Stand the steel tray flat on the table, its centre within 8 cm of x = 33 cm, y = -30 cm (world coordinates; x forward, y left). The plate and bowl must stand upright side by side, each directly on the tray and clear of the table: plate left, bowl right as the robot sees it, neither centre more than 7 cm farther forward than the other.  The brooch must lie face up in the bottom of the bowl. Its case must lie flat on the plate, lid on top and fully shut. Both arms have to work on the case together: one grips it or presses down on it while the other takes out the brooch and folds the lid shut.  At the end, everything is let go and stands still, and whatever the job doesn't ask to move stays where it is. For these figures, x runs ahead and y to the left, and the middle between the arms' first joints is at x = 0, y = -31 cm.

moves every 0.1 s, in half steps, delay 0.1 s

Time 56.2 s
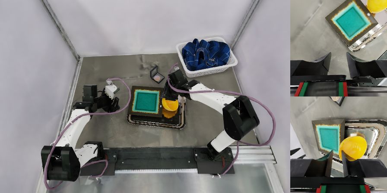C559 R517707374464581547588546489029 L447702362554566552570498429057

R500520496
R502516495
R502514495500500500479
R504514494500500500479
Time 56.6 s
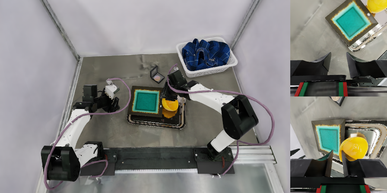C559 R516708374464580547588546489023 L447702362554566552570498429057

R502514495498500501486
R498508496
R498508494
R498508496
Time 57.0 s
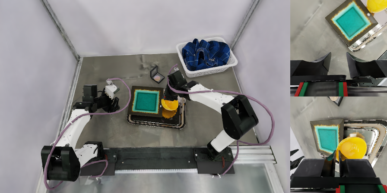C559 R517709374465581547588545488008 L447702362554566552570498429057

R498508496
R498508496
R498508496
R498508496
R498508494
R498508496
R500506496
R500504496
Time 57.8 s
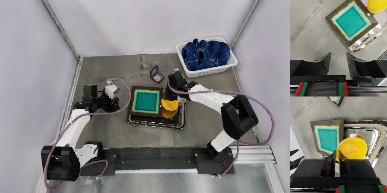C559 R517709374465580548588546488008 L447702362554566552570498429057

R500504496
R500504496
R500504496
R500504496
R500504496
R500504496
R498502496
hold
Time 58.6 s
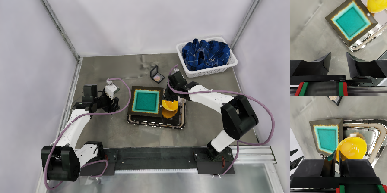C559 R517710374465581547588545488008 L447702362554566552570498429057

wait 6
R499498498
R502498499499498498500
R508498499500498496500
R513500499499498492500
R516500498497498488500
R518502497497500482500
R517502499496500476500
R514500503498500473500
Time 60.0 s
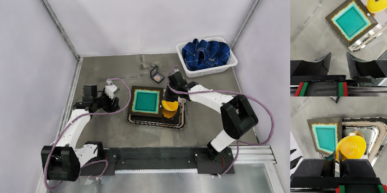C559 R517711373466583544589543487008 L447702362554566552570498429057

R515500505500500468500
R519502505501500465500
R519502505501500465500
R519502505501502465500
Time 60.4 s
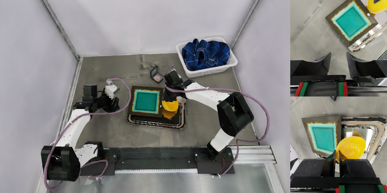C559 R517712373474587543593534488008 L447702362554566552570498429057

R521502504503502464500
R521502504502502462500
R521502504502502462500
R524500505502502462500
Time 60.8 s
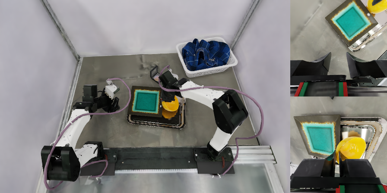C559 R516714373483590541597523488008 L447702362554566552570498429057

R528500506502502462500
R530500505501504461500
R532500504501504461500
R534502503501504461500
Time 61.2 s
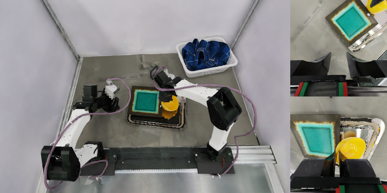C559 R515715373493591540599513489008 L447702362554566552570498429057

R536500503501504461500
R536500503502504458500
R538500502502504458500
R538500502502504458500
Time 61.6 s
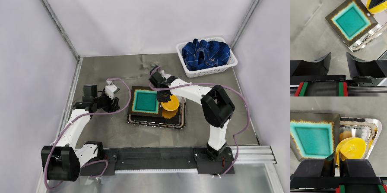C559 R515718373503592539599501490008 L447702362554566552570498429057

R539498501502504458500
R538496504502504458500
R538494504503504460500
R538494504503504460500
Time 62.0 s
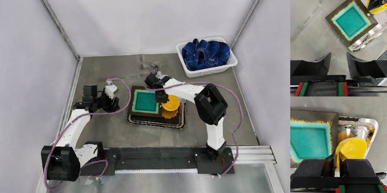C559 R516720373514592537599489490008 L447702362554566552570498429057

R536490503503504466500
R534486503504504468500
R531484502505502474500
R531484502506502478500
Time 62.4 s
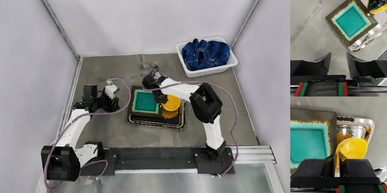C559 R517721373521591536598482489008 L447702362554566552570498429057

R531484502505502481500
R529486503505502481500
R529486503505502481500
R529486503505502481500
R529484503505502481500
R529484503505502481500
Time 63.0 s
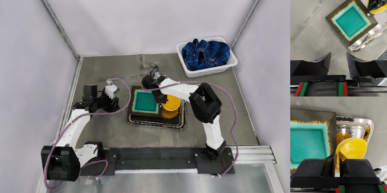C559 R517721373522590537598481489008 L447702362554566552570498429057

R529486503505502481500
R529486501504502483500
R529486501504500483500
R529486501504500483500
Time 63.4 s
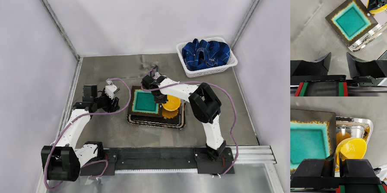C559 R517721373523590537597480489008 L447702362554566552570498429057

R529486501504500483500
R529486503504500483500
R529486501504500483500
R527486502504500483500
R529486501504500483500
R529486501504500483500
R529486501504500483500
R529486501504500483500
R527486502504500483500
R525486503503500486500
R519488503502500488500
R513490505503500492500
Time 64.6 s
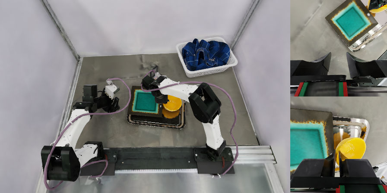C559 R519720372527589537596476488008 L447702362554566552570498429057

R509490507504500494500
R509490507502500495500
R509490505
R509492505502500495500
R509492505503500492500
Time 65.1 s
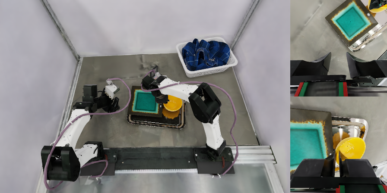C559 R520720372527589537596475488008 L447702362554566552570498429057

R509494507502500488500
R511494506502500484500
R510496504501500482500
R513494501501500480500
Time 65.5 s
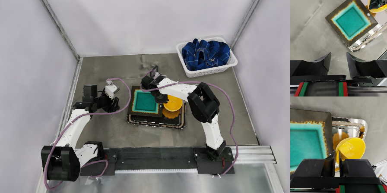C559 R520721373531588537595472489008 L447702362554566552570498429057

R515494500501502480500
R516492502502502480500
R516492502501502482500
R516492502502502484500
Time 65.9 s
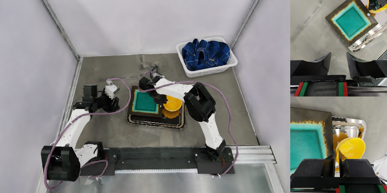C559 R520721373536586536593466489008 L447702362554566552570498429057

R516492502502502488500
R516492502503500490500
R513492501503500492500
R512492502503500492500
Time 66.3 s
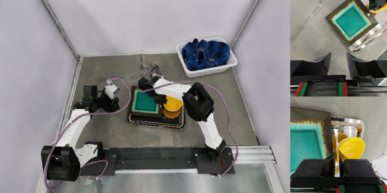C559 R520721373538585536592464489008 L447702362554566552570498429057

R512490502504500498508
R510486503504500505508
R510484503505500511514
R509480501505500517509
